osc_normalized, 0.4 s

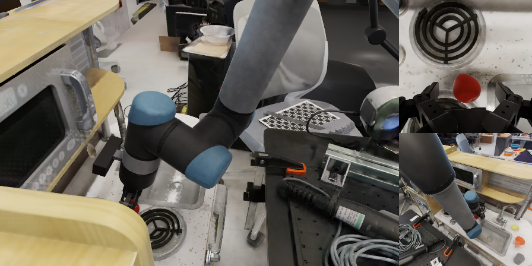R 639 -57 30, 29 3 -96, 8 -100 0, 85. Camera 394 322 558, 17 -78 -60, -98 -21 0

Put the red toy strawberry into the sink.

[0.006, 0.001, -0.027, -0.011, -0.007, 0.001, -0.76]
